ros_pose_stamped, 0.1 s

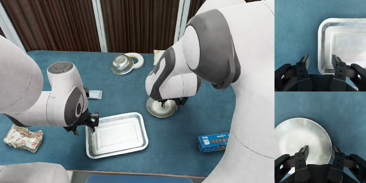R 467 -152 20, 0 0 -100, -13 -99 0, 50. L 290 195 82, -5 -1 -100, 23 -97 0, 50. Camera -113 -39 819, 63 4 -77, 4 -100 -2
right_pose: {position: {x: 0.4669, y: -0.1515, z: 0.0204}, orientation: {x: 0.998, y: -0.068, z: 0.002, w: 0.001}}
right_gripper: {position: 0.0500}
left_pose: {position: {x: 0.2903, y: 0.1952, z: 0.0818}, orientation: {x: 0.993, y: 0.118, z: -0.023, w: 0.001}}
left_gripper: {position: 0.0495}

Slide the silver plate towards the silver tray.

right_pose: {position: {x: 0.4778, y: -0.1165, z: 0.0174}, orientation: {x: 0.997, y: -0.081, z: 0.002, w: 0.005}}
right_gripper: {position: 0.0501}
left_pose: {position: {x: 0.2906, y: 0.1953, z: 0.0821}, orientation: {x: 0.993, y: 0.118, z: -0.023, w: 0.001}}
left_gripper: {position: 0.0500}
